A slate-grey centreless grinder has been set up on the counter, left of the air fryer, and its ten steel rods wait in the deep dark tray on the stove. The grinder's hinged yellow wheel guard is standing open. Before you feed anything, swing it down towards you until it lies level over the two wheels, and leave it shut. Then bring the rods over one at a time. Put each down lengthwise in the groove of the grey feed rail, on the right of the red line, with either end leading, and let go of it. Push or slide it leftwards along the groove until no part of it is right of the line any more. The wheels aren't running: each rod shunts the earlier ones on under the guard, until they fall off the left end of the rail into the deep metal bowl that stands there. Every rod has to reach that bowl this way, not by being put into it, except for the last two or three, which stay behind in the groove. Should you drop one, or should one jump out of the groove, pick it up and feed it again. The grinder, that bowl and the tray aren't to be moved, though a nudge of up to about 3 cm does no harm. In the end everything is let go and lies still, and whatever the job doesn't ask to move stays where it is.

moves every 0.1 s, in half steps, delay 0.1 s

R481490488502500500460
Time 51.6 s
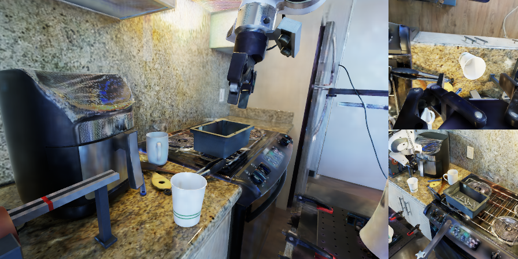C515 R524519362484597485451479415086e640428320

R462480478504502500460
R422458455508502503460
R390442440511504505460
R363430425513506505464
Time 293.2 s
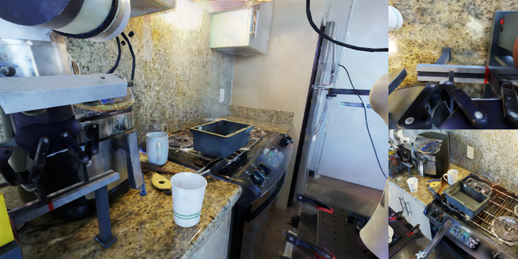C515 R445547320505600506443508418056e558447320

R600426599498490498500
R633440625498484496500
R656450640498482496500
R661460644498480498500
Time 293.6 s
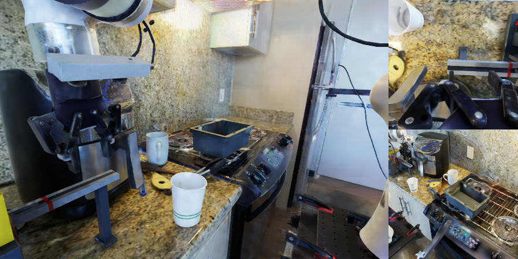C515 R456540336508600505446509416056e566440325

R659466644498478500500
R647472645496478502467
R639476648496478502467
R626480653498476502470
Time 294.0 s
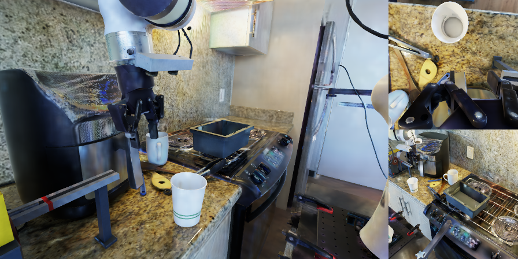C515 R475538359511599503452508413045e578432332

R616484657498476504479
R603488660500476504488
R595490661500476504500
R591490665500476502500
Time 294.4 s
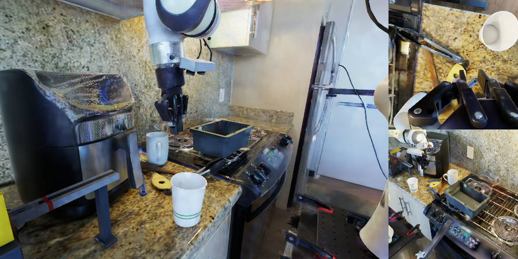C515 R490537383512599502459507409023e585429338

R587490664500478502500
R583492666500478502500
R580494668500478500500
R574496673500476500500
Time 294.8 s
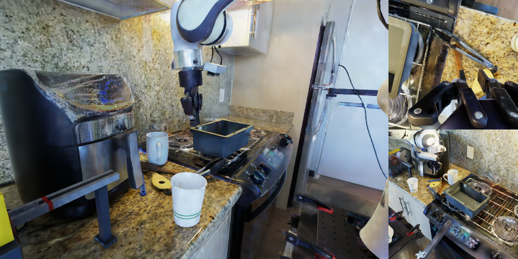C515 R504537408513599500466504406023e586429343

R567496676500478498500
R563498676498478498500
R563500676498478498500
R565498676496478496500e454542569
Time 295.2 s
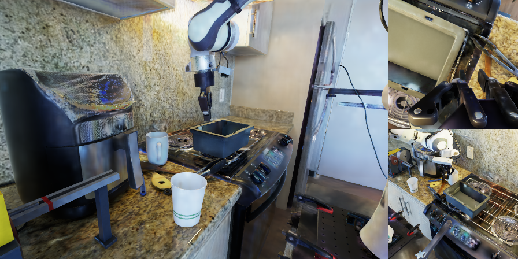C515 R515538433513599500475503403023e583432350

R565498678496480496500e453550577
R563496676496480496500
R560496673496480496500
R551496656496480496500
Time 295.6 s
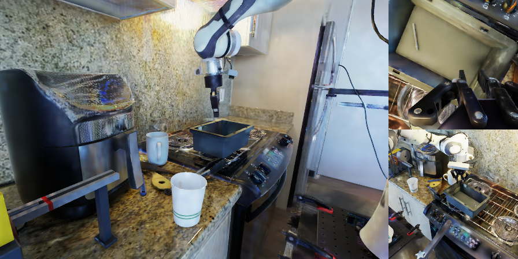C515 R527539458515599499482502402023e577439360

R543496641496482496500
R528494612496486498500
R519492589498488498500
R509490563498490498500
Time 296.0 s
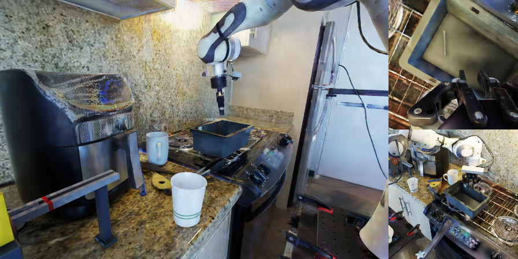C515 R534540476517599498488500401023e573447370

R505486547500490500500
R501484530500492500500
R500482520500494502500
R500482514
